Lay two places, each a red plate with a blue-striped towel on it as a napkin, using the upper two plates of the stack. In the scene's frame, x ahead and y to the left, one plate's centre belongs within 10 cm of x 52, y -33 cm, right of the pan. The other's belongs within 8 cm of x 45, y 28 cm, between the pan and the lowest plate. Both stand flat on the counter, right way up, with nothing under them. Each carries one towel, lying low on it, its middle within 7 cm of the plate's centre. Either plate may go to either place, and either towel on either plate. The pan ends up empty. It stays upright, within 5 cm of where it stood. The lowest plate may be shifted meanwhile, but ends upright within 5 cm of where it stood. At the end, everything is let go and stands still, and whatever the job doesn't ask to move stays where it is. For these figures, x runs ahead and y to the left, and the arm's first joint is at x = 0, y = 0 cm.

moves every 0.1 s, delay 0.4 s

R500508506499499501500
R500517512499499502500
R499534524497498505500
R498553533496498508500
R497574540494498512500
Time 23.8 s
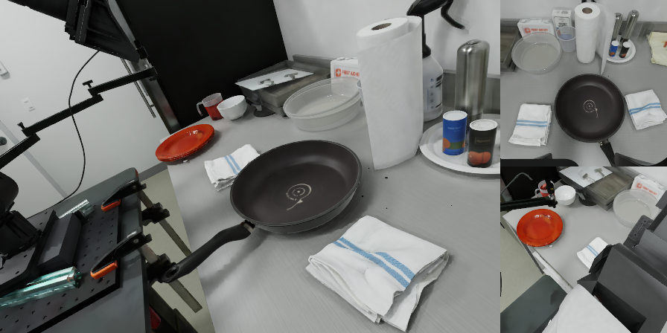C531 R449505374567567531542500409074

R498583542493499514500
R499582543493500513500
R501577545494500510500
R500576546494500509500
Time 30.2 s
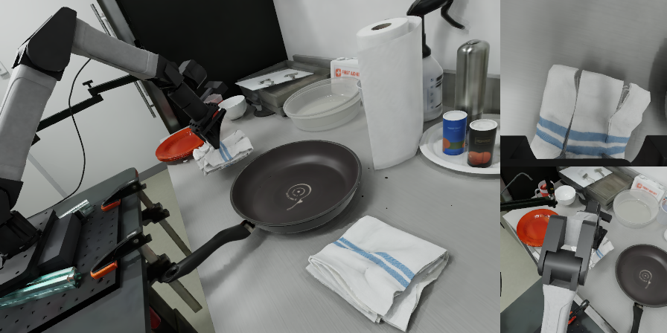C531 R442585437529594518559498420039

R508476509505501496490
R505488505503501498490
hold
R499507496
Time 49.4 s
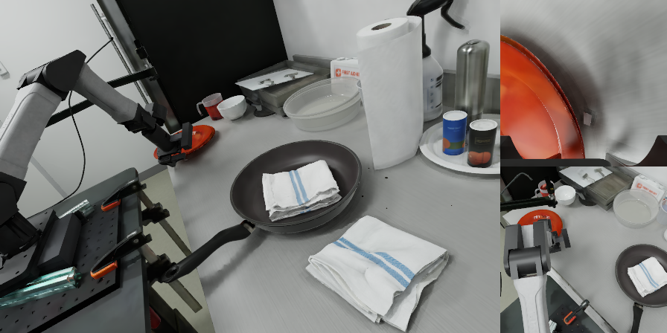C531 R387603474506587549490549413052

R501492502
R501491503
R501490505
R501490506
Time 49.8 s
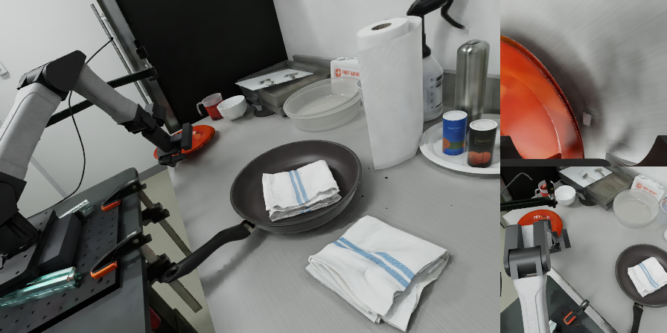C531 R387603474506587549490549414052

R501492505
R501495503
hold
hold
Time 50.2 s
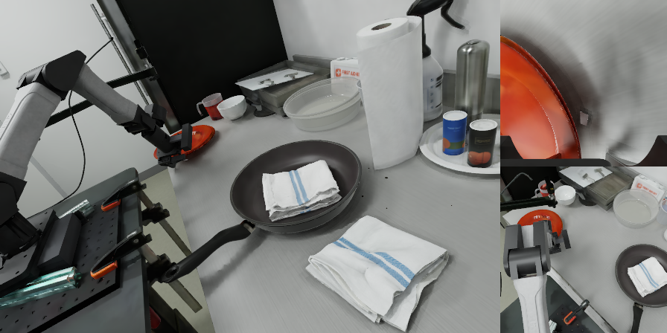C531 R387603474506587549490550414052

R500502499
hold
hold
R499502499
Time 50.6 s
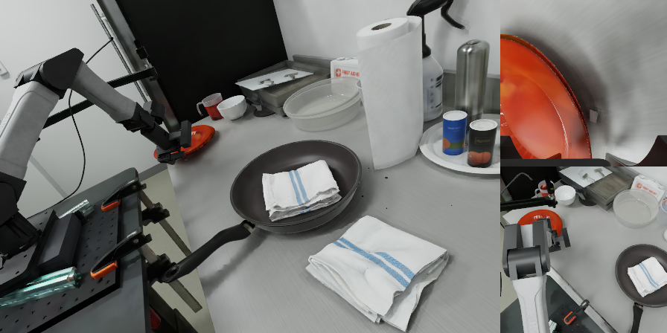C531 R387601475506586551490551415052

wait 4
R500502499500500500460
R500501499500500500460
R500501499500500500461
R500502499500500500483
R500501500500500500493
R500501500500500500493
R500501500500500500493
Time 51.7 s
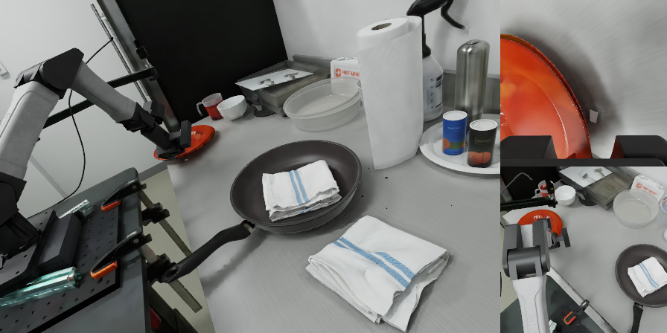C531 R387601475506586551490551415013

R499490498
R499478496
R499469494
R500462494
R500472496
R499486495498499500495
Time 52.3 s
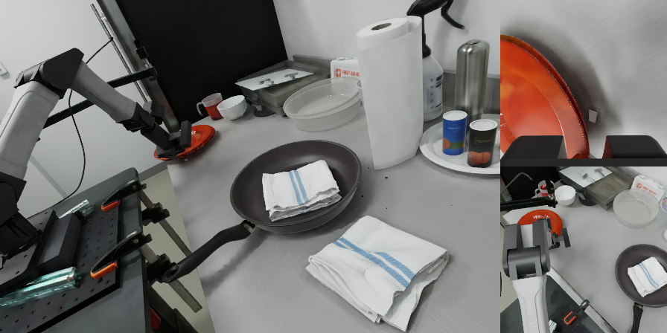C531 R387601475506586551489551415008

R498497494
R498500494
R499499495
R499499495
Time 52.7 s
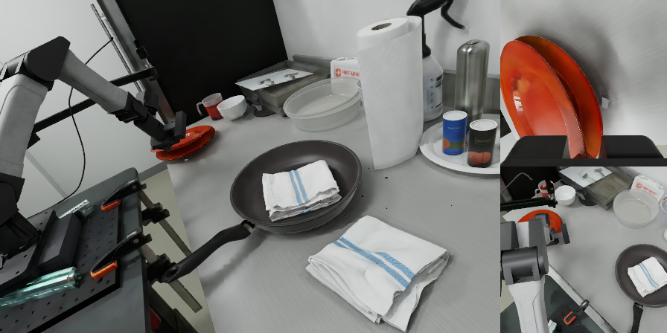C531 R387591475507585553489553416005

R499499496
R499498497
R499497498
R500497499
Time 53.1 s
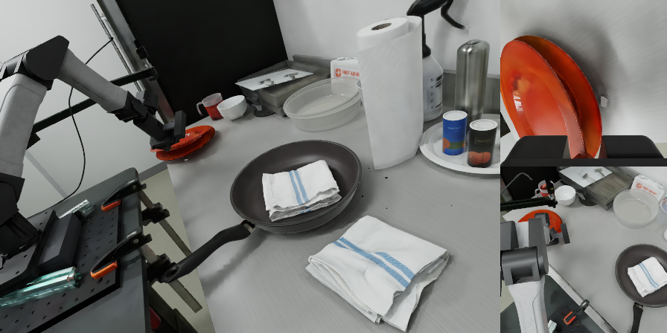C531 R387591474506586551489552415005

R500497500
R500498501
R500499501
R500499502
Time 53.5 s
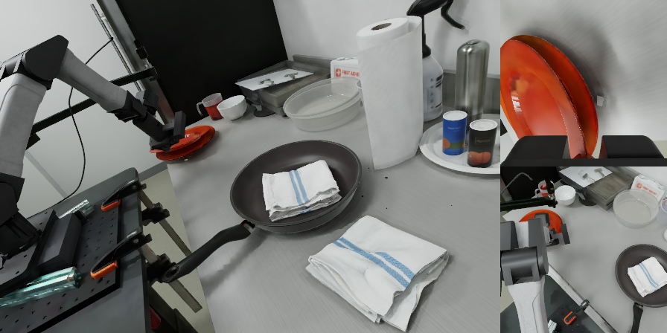C531 R387591473506586550489550414005

R500499502
R500499502
R500499502
R501499502
R500499502
R500498493505500499496
R499496484509500499496
R498495475513500498496
R500493476517501498496
R503497484518501498496
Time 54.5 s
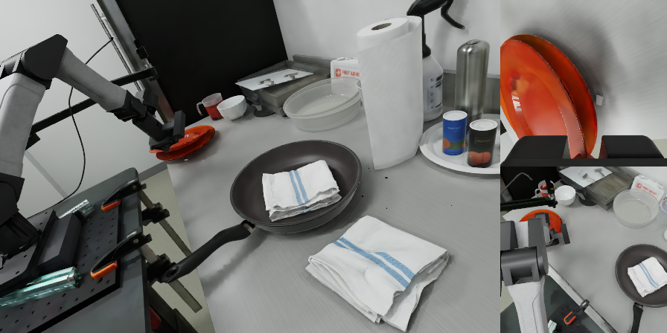C531 R386591473506586550490551414005

R505500491518501498497
R507505503515501498497
R507511509511501498497
R506512510507501499527
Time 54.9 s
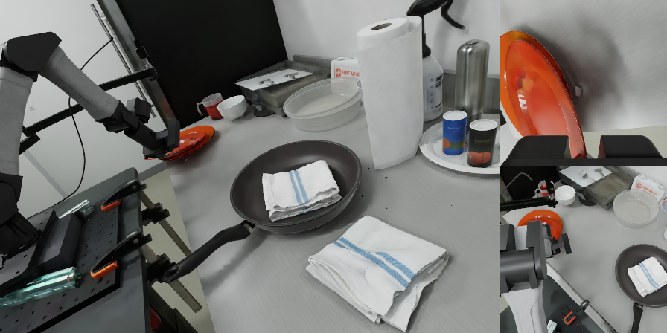C531 R384592461506582556491557418004

R505515505503502500528
R504514502501502500524
R504511502
R504513500
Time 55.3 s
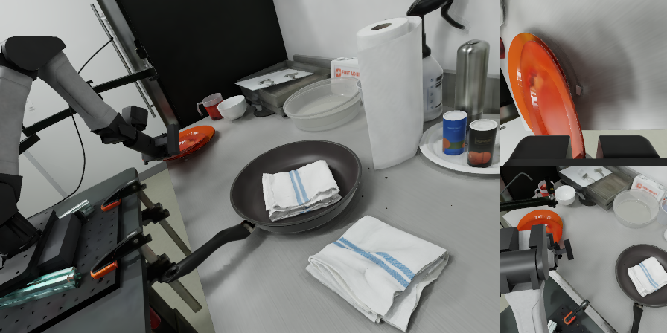C531 R384592460507575566492566426004

R503515499
R503514499
R503510498
R503507503499501501506
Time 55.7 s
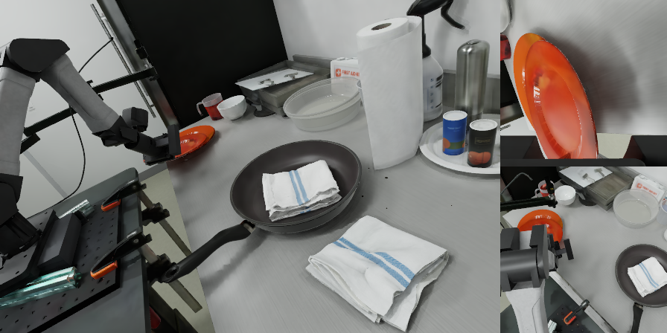C531 R385592461508573568493569428030

R504506509500501501506
R503508513500501501511
R501511511499501501507
R500513508498501501511
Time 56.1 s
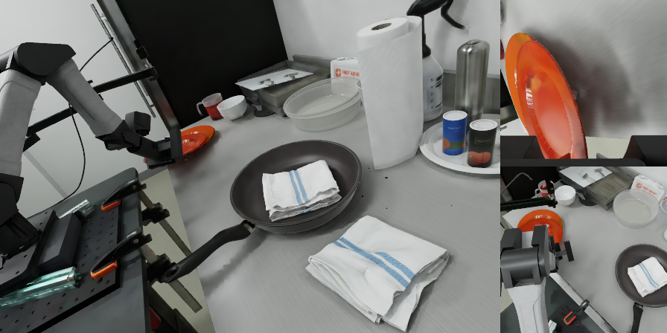C531 R385596460508574567493568427031

R499515507497501501506
R498512503497500501500
R496509499497500502500
R495506495497500502500
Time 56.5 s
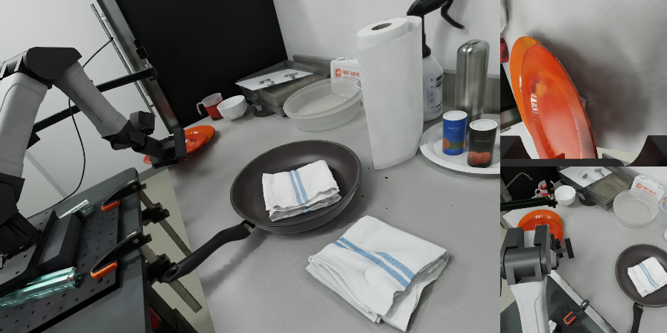C531 R386597465508572569493570429044

R495506495497500502500
R495506494496500501500
R495506494496500501500
R496506495497500501500
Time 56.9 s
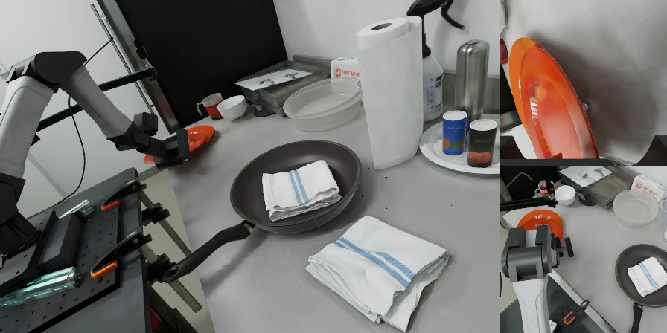C531 R387599468509571570492570429050

R497504496
R498503497
R498502498
R498502498
R499502498
R499502498
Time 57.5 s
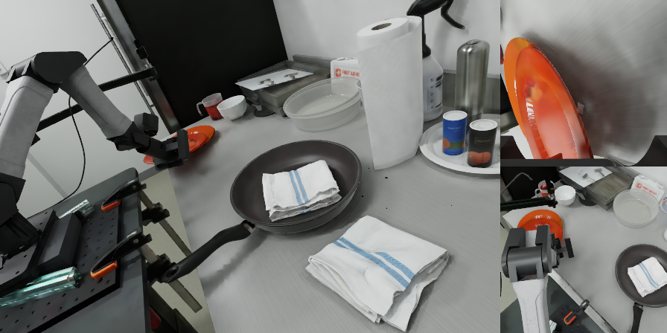C531 R387600467508573568491569428050

R499501499
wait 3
R499500499500500500460
R499500499500500500460
R499500499500500500464
R499500500500500500485
R498506495496499500488
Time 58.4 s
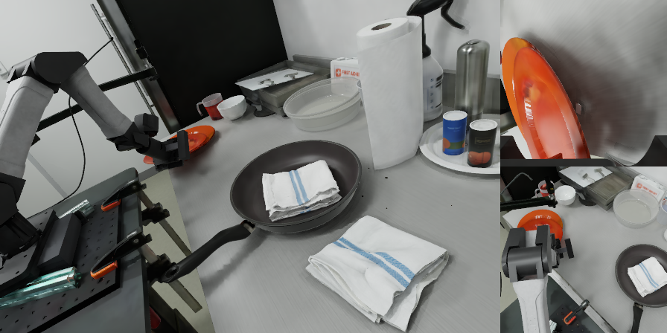C531 R387600467508573568491568427050

R498507493495500500489
R498507493495500500489
R498495493498500500490
R498484492501500500490
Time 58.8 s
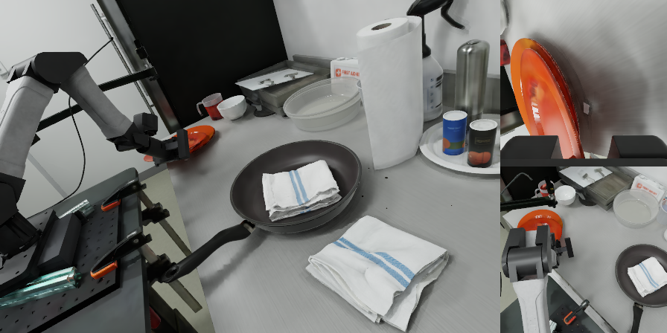C531 R387599468508570571491571430012

R498469491505500499490
R499457493509500498490
R500447498516499497490
R502441502522499497493
R503440507525500496500
R505438512527500496500
